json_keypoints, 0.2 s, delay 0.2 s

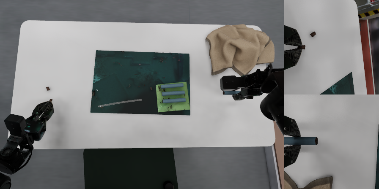R 414 -500 54, -1 -9 -100, 100 -9 0, 17. L 442 307 41, 76 -22 -61, -30 -95 -3, 5. Camera 308 -34 850, 17 -7 -98, -10 -99 5
{"right": {"points": [415.6, -488.8, 173.8, 395.5, -498.0, 54.4, 432.7, -501.4, 54.3]}, "left": {"points": [350.5, 333.2, 114.0, 438.0, 295.0, 40.3, 445.3, 318.5, 40.9]}}

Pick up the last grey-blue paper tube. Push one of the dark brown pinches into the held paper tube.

{"right": {"points": [396.9, -405.0, 194.6, 402.2, -405.2, 73.7, 432.5, -408.4, 79.0]}, "left": {"points": [368.1, 243.2, 155.9, 432.3, 185.4, 71.9, 445.4, 201.4, 73.5]}}
